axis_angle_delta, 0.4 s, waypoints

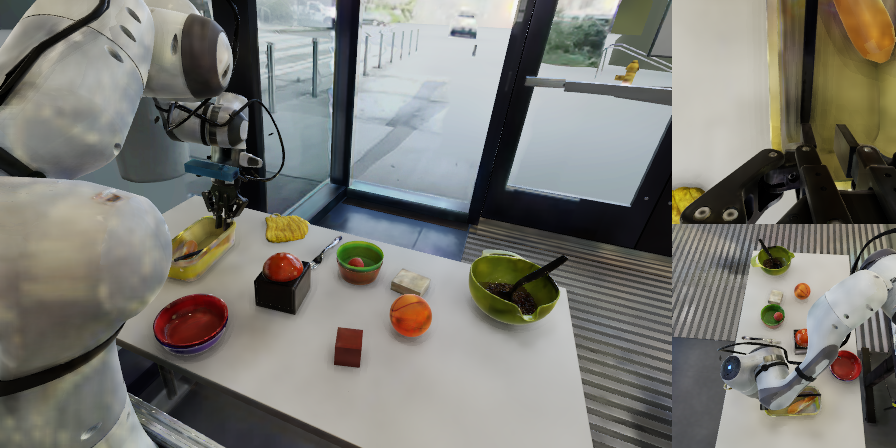R 595 300 60, -29 0 -96, -5 100 1, 22. Camera -116 -325 599, 80 32 -50, 39 -92 3

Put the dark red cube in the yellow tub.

position: -4.4 -8.6 8.3; rotation: -0.06 -0.16 -0.99 13.8; gripper: 3.4
